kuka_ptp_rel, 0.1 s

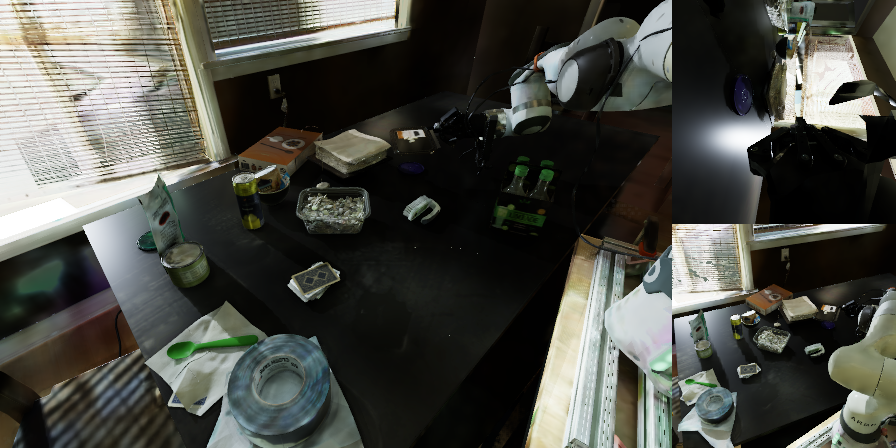R joints -59 84 -4 -44 87 88 -41, 584 -502 128, 83 56 -10, 4 11 99, 3. Camera 205 496 530, 49 -63 -60, -80 -60 -3

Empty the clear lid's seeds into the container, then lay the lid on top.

PTP_REL {A1 1.07, A2 -0.87, A3 0.25, A4 -1.40, A5 -0.14, A6 0.37, A7 -0.39}
GRIP(0.0)
